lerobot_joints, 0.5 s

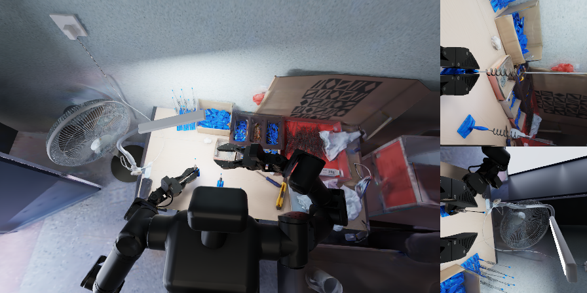R joints -18 -43 0 -154 -70 71 23, 302 5 305, 17 88 -44, 98 -19 0, 46. L joints 50 29 4 -131 11 2 -25, 288 121 60, 69 -64 -35, -68 -73 0, 8. Camera 37 -10 1157, 34 1 -94, 6 -100 1
{"right_j1.pos": -17.9, "right_j2.pos": -43.1, "right_j3.pos": 0.3, "right_j4.pos": -153.6, "right_j5.pos": -69.9, "right_j6.pos": 70.7, "right_j7.pos": 23.2, "right_grip.pos": 42, "left_j1.pos": 49.6, "left_j2.pos": 28.7, "left_j3.pos": 3.6, "left_j4.pos": -130.9, "left_j5.pos": 11.0, "left_j6.pos": 2.3, "left_j7.pos": -25.2, "left_grip.pos": 7}

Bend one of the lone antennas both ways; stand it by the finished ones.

{"right_j1.pos": -31.7, "right_j2.pos": -35.4, "right_j3.pos": 18.4, "right_j4.pos": -150.4, "right_j5.pos": -75.9, "right_j6.pos": 73.9, "right_j7.pos": 9.3, "right_grip.pos": 41, "left_j1.pos": 63.4, "left_j2.pos": 23.8, "left_j3.pos": 11.4, "left_j4.pos": -135.9, "left_j5.pos": 12.7, "left_j6.pos": -3.6, "left_j7.pos": -21.4, "left_grip.pos": 0}
